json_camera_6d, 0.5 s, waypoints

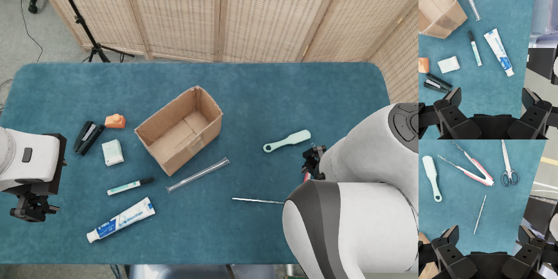R 222 109 573, 2 37 93, 21 91 -37, 85. L -305 93 542, 1 37 93, 4 93 -37, 85. Camera 854, 0 -37 -93
{"right": {"position": [0.222, 0.109, 0.573], "rotation": [0.978, -0.202, 0.060, 0.210, 0.907, -0.366], "gripper": 0.085}, "left": {"position": [-0.305, 0.093, 0.542], "rotation": [0.999, -0.037, 0.004, 0.036, 0.927, -0.373], "gripper": 0.085}}

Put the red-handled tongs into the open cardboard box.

{"right": {"position": [0.288, 0.134, 0.700], "rotation": [0.617, -0.766, 0.179, 0.784, 0.579, -0.223], "gripper": 0.085}, "left": {"position": [-0.305, 0.093, 0.542], "rotation": [0.999, -0.037, 0.004, 0.036, 0.927, -0.373], "gripper": 0.085}}
